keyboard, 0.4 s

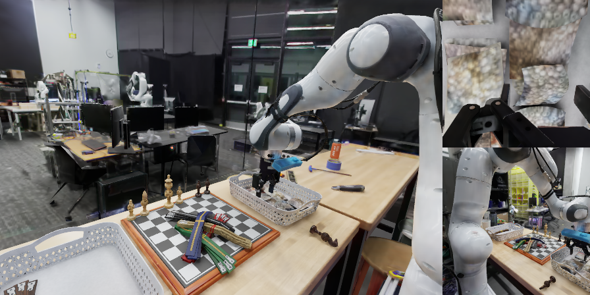R 206 394 817, 0 100 0, -80 0 -60, 69. Camera 443, 1 24 97, 100 -6 0

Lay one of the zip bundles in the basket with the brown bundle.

> a28 r73 s28 e5 x19
